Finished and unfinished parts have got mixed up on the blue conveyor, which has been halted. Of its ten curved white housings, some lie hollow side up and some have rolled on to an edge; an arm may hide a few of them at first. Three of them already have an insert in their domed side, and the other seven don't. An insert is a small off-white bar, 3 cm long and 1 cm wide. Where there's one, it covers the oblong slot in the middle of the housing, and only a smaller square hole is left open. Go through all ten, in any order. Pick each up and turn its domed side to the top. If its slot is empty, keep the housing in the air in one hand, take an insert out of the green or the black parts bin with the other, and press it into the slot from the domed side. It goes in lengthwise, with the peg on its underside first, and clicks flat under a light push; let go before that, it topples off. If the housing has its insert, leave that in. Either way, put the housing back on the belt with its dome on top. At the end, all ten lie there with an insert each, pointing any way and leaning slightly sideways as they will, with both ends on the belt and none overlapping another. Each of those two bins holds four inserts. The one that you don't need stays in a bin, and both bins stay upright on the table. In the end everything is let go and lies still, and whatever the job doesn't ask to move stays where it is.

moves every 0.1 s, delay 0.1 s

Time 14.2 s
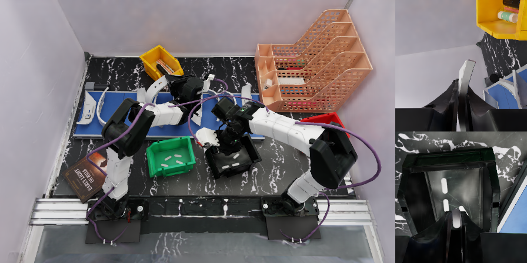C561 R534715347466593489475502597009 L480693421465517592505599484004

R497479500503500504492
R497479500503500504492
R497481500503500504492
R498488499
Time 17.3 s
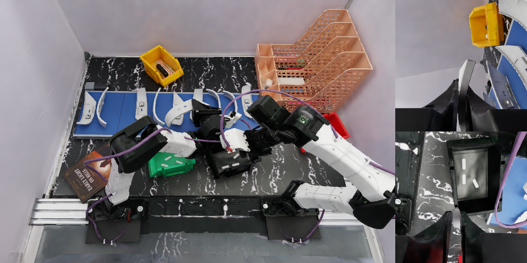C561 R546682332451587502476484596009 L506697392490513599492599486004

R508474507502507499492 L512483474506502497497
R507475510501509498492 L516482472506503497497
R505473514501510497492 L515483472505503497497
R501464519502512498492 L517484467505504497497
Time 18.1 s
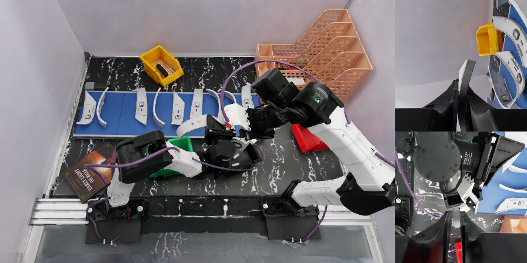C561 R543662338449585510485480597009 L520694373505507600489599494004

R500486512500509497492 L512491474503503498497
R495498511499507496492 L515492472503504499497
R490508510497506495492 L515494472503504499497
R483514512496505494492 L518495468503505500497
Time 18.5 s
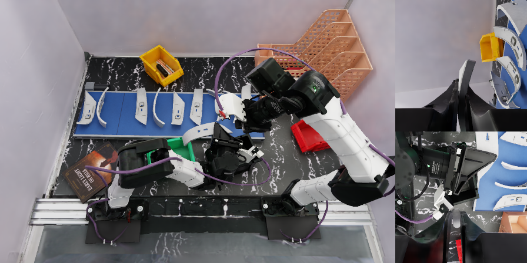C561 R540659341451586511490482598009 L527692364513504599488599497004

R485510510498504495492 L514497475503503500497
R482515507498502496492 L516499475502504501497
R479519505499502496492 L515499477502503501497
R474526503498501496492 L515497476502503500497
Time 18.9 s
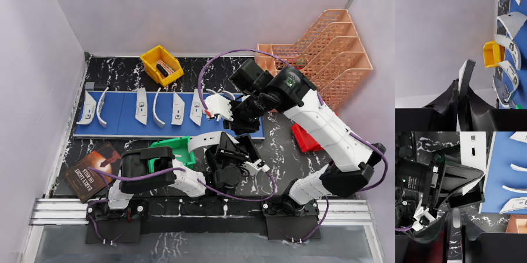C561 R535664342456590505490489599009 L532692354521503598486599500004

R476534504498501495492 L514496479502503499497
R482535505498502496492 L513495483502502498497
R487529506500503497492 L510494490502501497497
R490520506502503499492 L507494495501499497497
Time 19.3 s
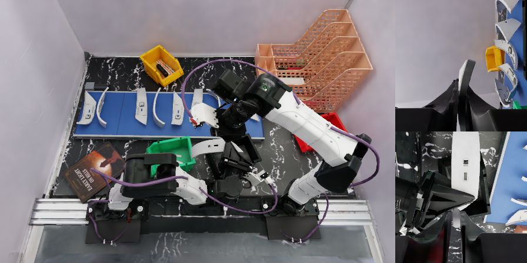C561 R528673340461592499487496599009 L536692347527502596484599503004

R493517507503502500492 L504495498501498497497
R496517507503502500492 L504495499500498497497
R499516508503502499492 L504496500500498497497
R500512507503502500492 L503496501500498497497
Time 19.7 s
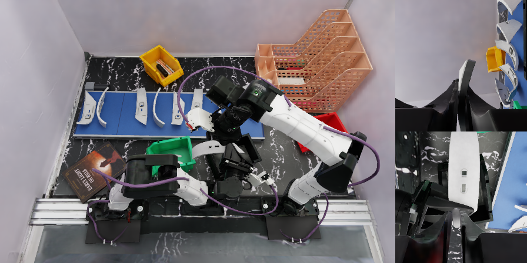C561 R526679340462592498487497599009 L536692346527501596484599503004

R500509507503502500492 L503497501
R501507506503502500492 L503497501
R502507506503502501492 L503498500
R502508506503502501492 L502499500
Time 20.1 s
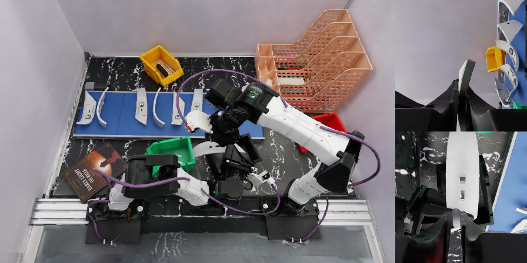C561 R526681341462592498487497599009 L537691346526501597485599503004

R503507505503502500492
R503502505504502501492
R503498505504502501492
R503498505504502501492
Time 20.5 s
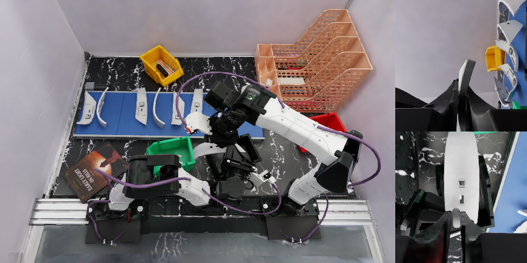C561 R526684341462593498487497599009 L537691346525500597486599503004

R504498505504502501492
R504498505504502501492
R504498504503502501492
R503498503
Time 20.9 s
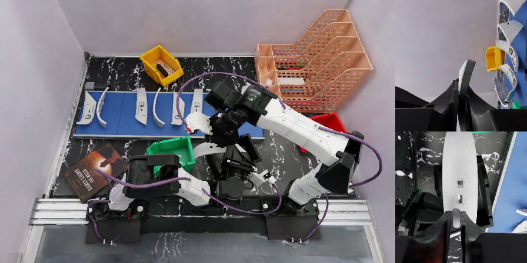C561 R526684341462592500488495599009 L537691346525500597487599503004

R501500503
R501501502
R501502501
hold
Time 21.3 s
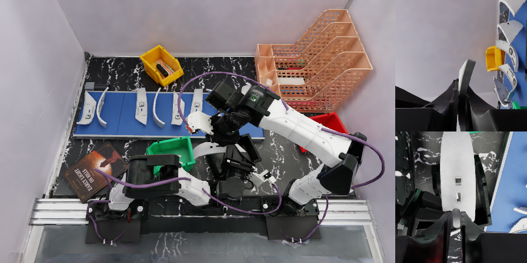C561 R526683342461592501489494599009 L537691346525500597487599503004

hold
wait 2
R496504500499500499492
R494508501498500499492
R492511501497500498492
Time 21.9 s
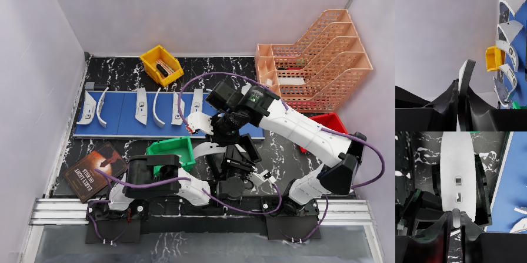C561 R526684342461592501489494599009 L537691346525500597487599503004

R493511502497500498492
R493512501497499498492
R493511500497499498492
R492512500496499498492
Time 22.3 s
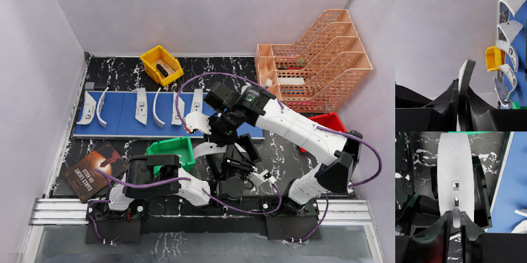C561 R525685342462592501489495599009 L537691346525500597487599503004

R491513500496499498492
R491513499496499498492
R493509498497499499492
R494507497497499499492
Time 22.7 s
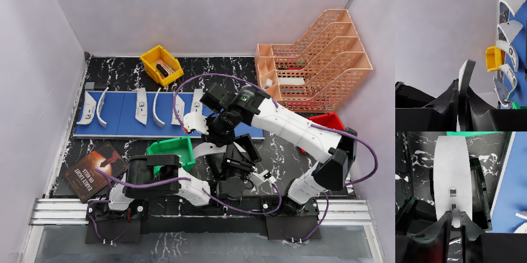C561 R524688343463593500490496599009 L537691346525500597487599503004

R495506497497499499492
R496506496497499499492
R496506496497499499492
R496505496497498499492
R496505496497498500492
R497503496
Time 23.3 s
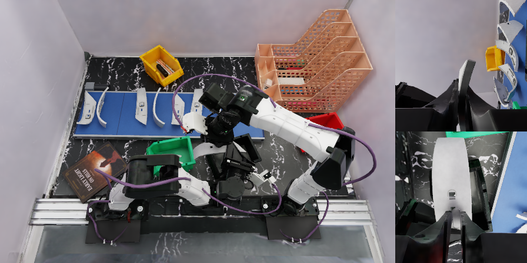C561 R524688343464593499490497599009 L537691346525500597487599503004

R498501497
R499501498
R499501498
R500501498 L500498500
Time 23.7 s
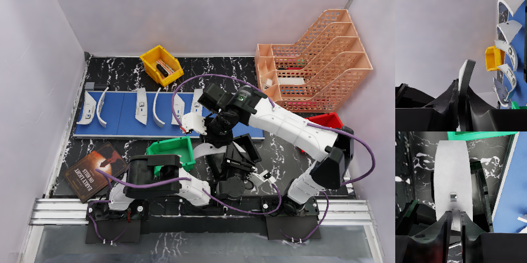C561 R523689343463593498490498599009 L537692346525500597487599503004

hold
hold
hold
hold
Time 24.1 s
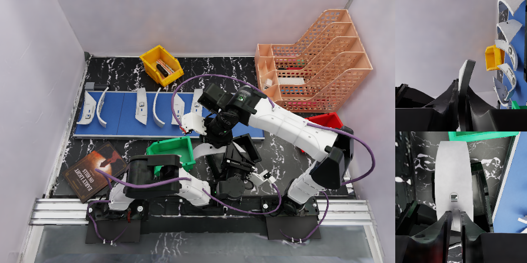C561 R522689343463593497489499599009 L537692346524500597487599503004

hold
R502501501
R502501502
R502501502
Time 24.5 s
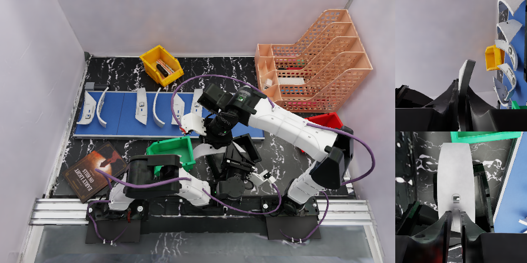C561 R522689342463593496488499599009 L537692346524500597487599503004

R502502501501501498492
R502504501
R502505501500501497492
R502506502500501497492
R503507502500501496492
R504508501499501496492 L500498500
R504507501499501496492 L500496500
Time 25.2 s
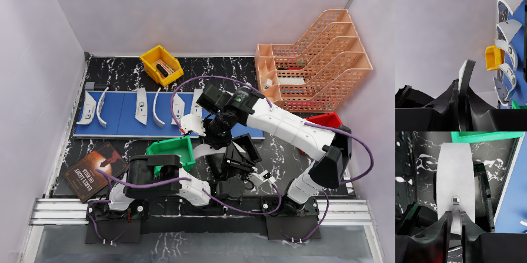C561 R522690342464593495488500599009 L537692346524501597486599503004

R505509500499501495492 L500494500
R507512500499501494492 L500491500501500500497
R508515499498501493492 L500488500
R511519499497501491492 L500482500503500501497
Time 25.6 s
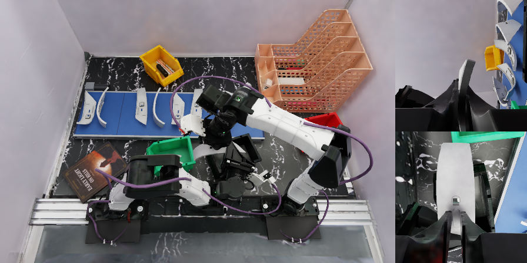C561 R522690342464593495488501599009 L537692346524501597487599503004

R513523498496501489492 L500477500503500501497
R515527497495501487492 L499472500504499502497
R518531496494501485492 L499467500504499502497
R518531496494501485492 L499467500504499502497
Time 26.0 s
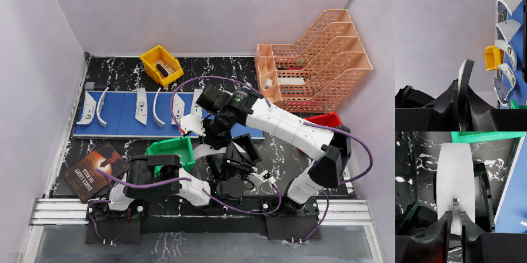C561 R522691342464593495488501599009 L537692346524501597486599503004

R518530496495501485492 L499468500504499502496
R517528496495501486492 L499467499504499501496
R517527496495501486492 L499467499504499501496
R517527496495501486492 L499467499504499501496
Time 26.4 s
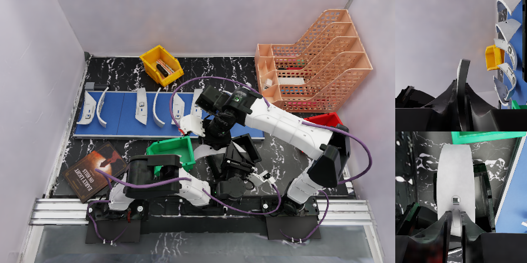C561 R522691342465593494488501599009 L537692346524501597485599503004

R517528496495501486492 L499467500504499501496
R513517498497501491492 L500477500503500500496
R508507499499501495492 L501485500502501499496
R508506500500501495492 L501487500
R505501500501501498492 L500494500501501498496
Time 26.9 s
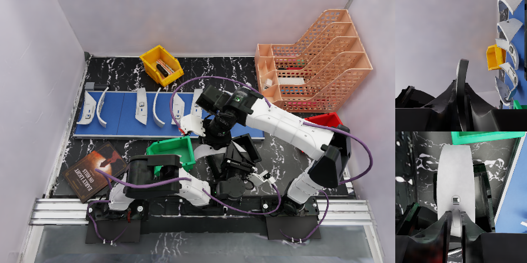C561 R522691342464593495488501599009 L537691346524501597485599503005

R503496501502501500492 L500499500
R502492502502501501492 L500503499499501499495
R501490502503501502492 L500507499
R500489502503501503492 L500511500
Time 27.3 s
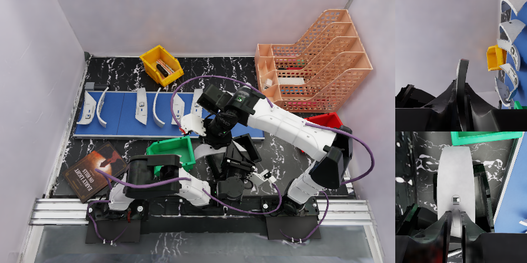C561 R522689342463593496488500599009 L537690346524499597487599504005

R500490502503501502492 L500513500
R500491502503501502492 L500514500
R500492503502501502492 L500515500
R501495502502501500492 L500513500
R501498502501501499492 L500511500
R502501502 L500509499
R503503501500501497492 L500507500
R503503502 L500507500
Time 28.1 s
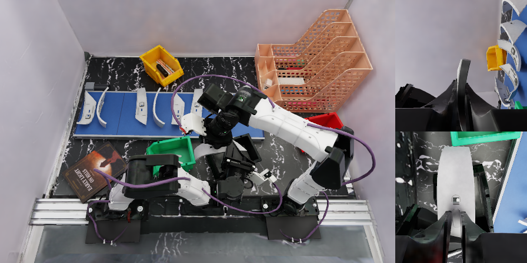C561 R522689342462592496488499599009 L537689346524499597488599504004

R503503502 L500507500
R503503502 L501507500
R503503502 L501507500
R503503502 L500507500
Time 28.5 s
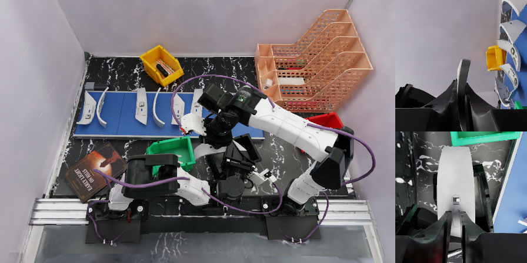C561 R522689342462592496488499599009 L537689346524500597488599503004

R503502501 L501507499
R503502501 L500506500
R503501501 L500505500
R503500501 L500504500
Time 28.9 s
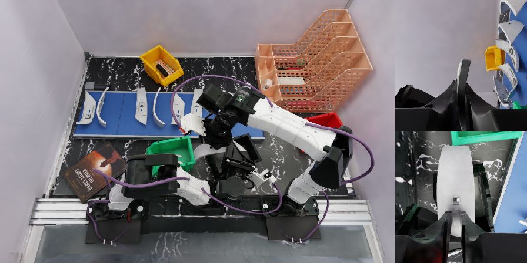C561 R522689342463593496488500599009 L537690346525500597488599503004

R502500501 L500504500
L499504500
L499503500
L499503500
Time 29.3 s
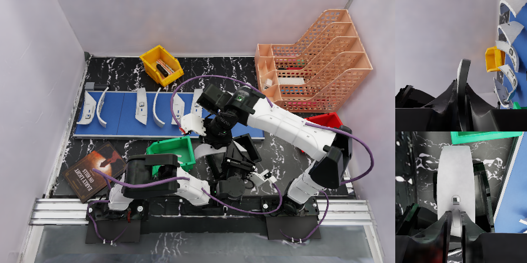C561 R522689342464593496488500599009 L537690346525500597488599503004

L498503500
L498503500
L498503500
L498503500
L498503500
L498502500
L498502500
L498502500
L499502500
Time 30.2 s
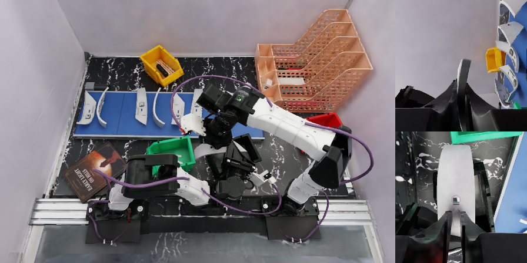C561 R522690342464593496489500599009 L537690346526501597487599503004

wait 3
R500501500501500494492
R499502500502500487492 L499502500
R499503500502500487492 L499502500
R500505500501500491492 L500502500
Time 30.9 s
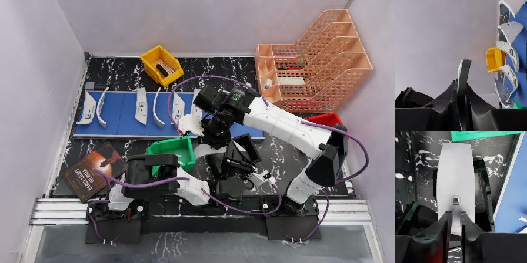C561 R522690342468595496489500599008 L537691346526501597486599503004

R502505500500501495492
R503505500499501496492 L502500500
R503507500499501496492 L502499500
R504508500499501496492 L502497500501500500496
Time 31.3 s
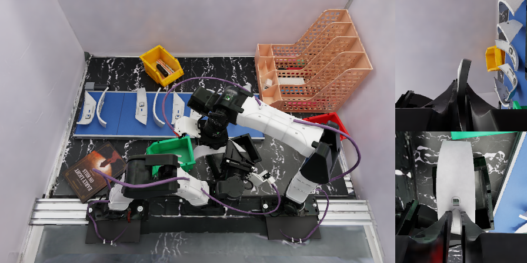C561 R522690342474597496488501599008 L537691346525501597486599503004

R505511500499500495492 L502494500
R507514499498500493492 L502490500
R509519498497501491492 L502485500503499501496
R512524497496501488492 L502479500503499502496
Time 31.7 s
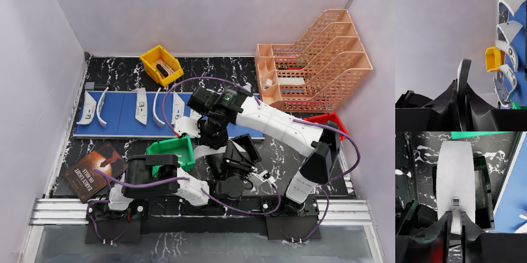C561 R522690342475597496488501599008 L537691346526501597487599503004

R515528496495501486492 L501473500504498503496
R517532495494500484492 L501467500505498503496
R517531495494501485492 L501466500505498503496
R517531495495501485492 L501466500504498502496
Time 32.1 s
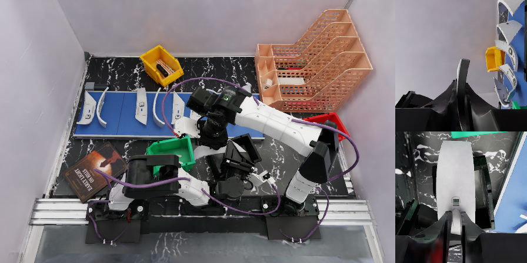C561 R522691342476597496488501599008 L537692346526501597485599503005

R517529495495501486492 L500465500504498501495
R516528496495500486492 L500465500504498500495
R516528496495500487492 L500465500504498500495
R516528496495501487492 L500465500504498500495
R511517497497501492492 L501475500503499499495
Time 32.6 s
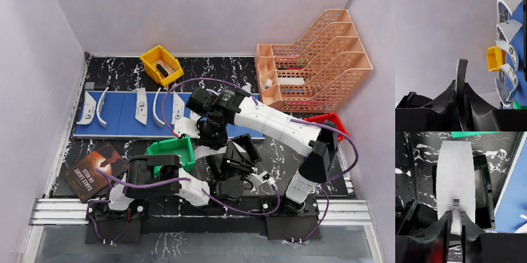C561 R522691342477597496488501599008 L537692346526501597484599503005

R506507499499501496492 L501484500501499498495
R505507500499501497492 L501488500
R502503500500500499492 L499496500
R500499500500500501492 L498503500499500499495
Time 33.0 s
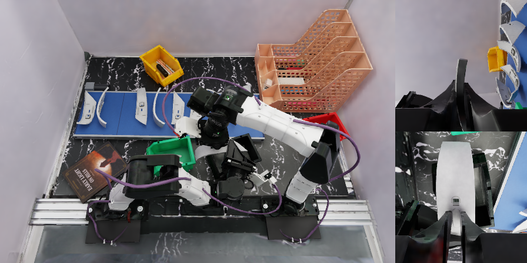C561 R523690342476597497488500599008 L538690346525500597486599504005

R499496500501500503492 L498507500
R498493501501500504492 L498511500
R497491501502500505492 L498513500
R496491501502500505492 L498515500498500501495
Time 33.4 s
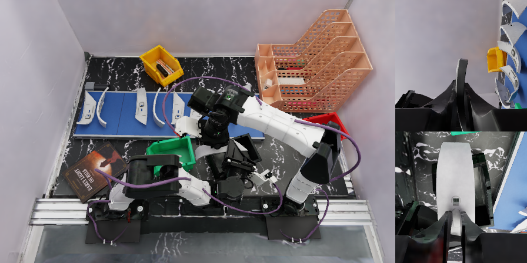C561 R523689342476597498488499599009 L538689346525499597489599504005

R496492500502500505492 L498516500498500502495
R496492501502500504492 L498517500498500503495
R497495501501500503492 L498515500498500504496
R498498501500500502492 L498513500499500504496
R499501500500500501492 L498511500499500504496
R500503500499500500492 L498510500499500504496
R499503500 L498510500499500504496
R500503500 L498510500499500504496
R499503500 L498510500499500504496
R499503500 L498510500499500505496
R499503500 L498510500499500505496
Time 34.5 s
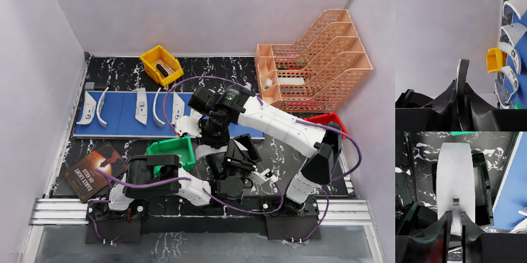C561 R523689342475597498488499599009 L538689346525498597490599504005

R499503500 L498509500499500504496
R499503499 L498509500499500503496
R499503499 L498509500
R499503500 L498508500
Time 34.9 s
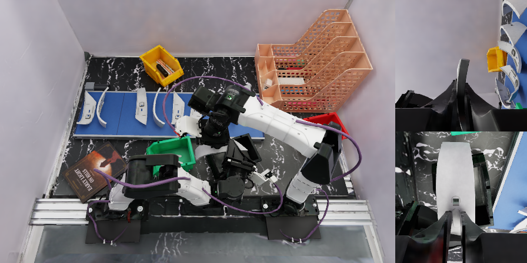C561 R523689342475597498488499599009 L538689346525499597488599504005

R500503500 L498508500
R500502500 L498507500
L499506500
L499504500
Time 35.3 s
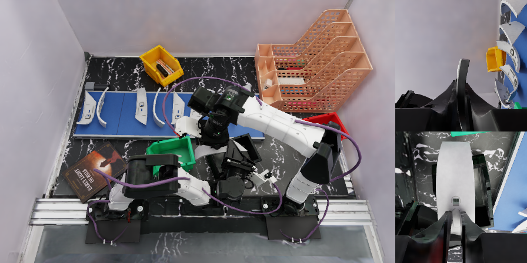C561 R522690342475597498488499599009 L537690346525500597487599503005

L500503500
L500503500
L500503500
L500503500
L500503500
L500503500
L500503500
L500502500
L500502500
L500502500
L500502500
L500502500
R500499500501500500514
R500499500501500500509
R500500501501500500508
R500500503
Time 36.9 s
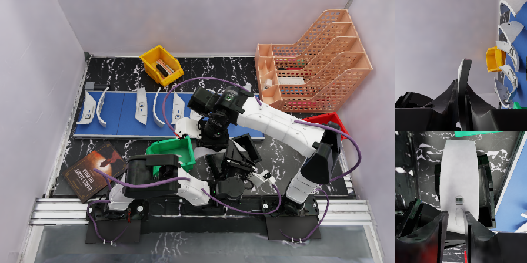C561 R522690341475597496487501599018 L537691346526500597487599503004

R500499503
R500499503
R500495503
R499491502
R499481505502504500500
R499472508503506500500
R500468515503510501500 L498503504500499499496
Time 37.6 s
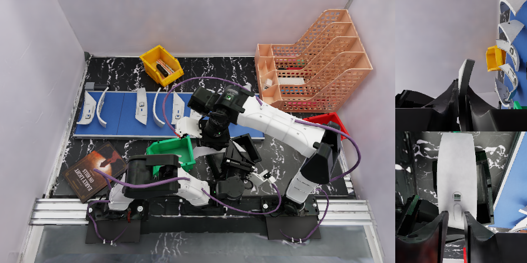C561 R524688342478598498488499599017 L537691346524500597487599503004

R499469519503513503500 L498506507499499498497
R503479526503519504500 L487509513498496498497
R505488530503523504500 L477513519497492500497
R502495527502522506500 L465514527496489501497
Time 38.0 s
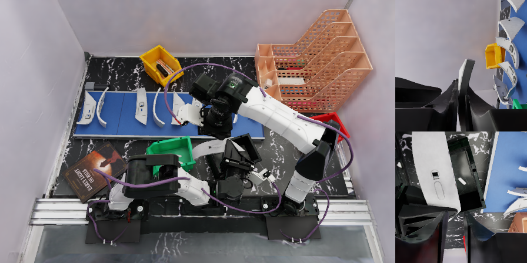C561 R526682349481598506500494600017 L535691347522500598488599502004

R496497525501519507500 L459510529495488501497
R491497522501516509500 L459504528495489499497
R490499525502516510500 L459500526494491497497
R490499528504518510500 L460502526494492497497
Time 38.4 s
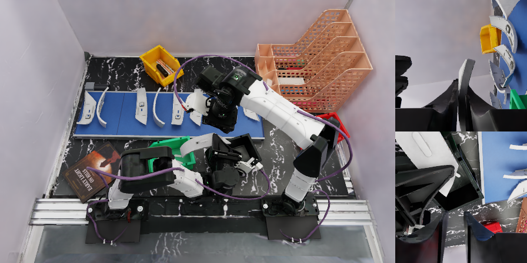C561 R531683356484598510518493598017 L523695356509504600485599497004

R491499529505518510500 L461506525493494498497
R492501530505519509500 L460508524493494499497
R493503531504519509500 L460508522493494499497
R494504532504519509500 L459506521493494499497
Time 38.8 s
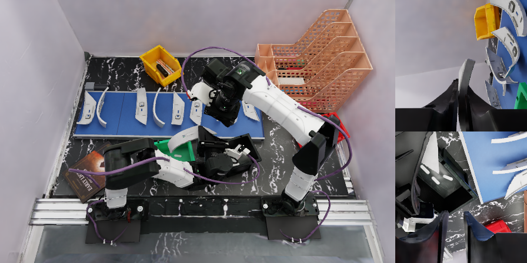C561 R533684363484597516534490594017 L511695363498509600488599491004

R495504532505519509500 L459505522492493498497
R495503531506518509500 L458505523492492496497
R495502531506518509500 L458506523491492495497
R491500525505514509500 L469508516493495496497
